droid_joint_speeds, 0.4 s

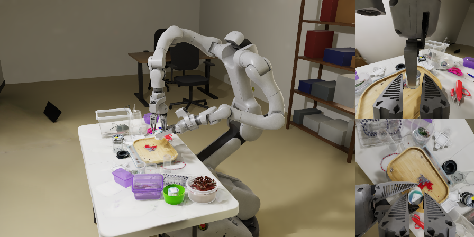R joints 45 -4 -131 -80 131 -61 -4, 465 -7 132, 0 0 -100, 82 -58 0, 50. L joints 97 21 17 -140 -7 41 -8, 460 -4 123, 75 -51 -41, -57 -82 0, 69. Camera 958 1691 856, -32 -88 -34, -94 34 0

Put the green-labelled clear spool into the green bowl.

[0.00, 0.00, 0.00, 0.00, 0.00, 0.00, 0.00, 0.63, -0.01, 0.00, -0.01, 0.00, -0.01, 0.02, -0.02, 0.58]
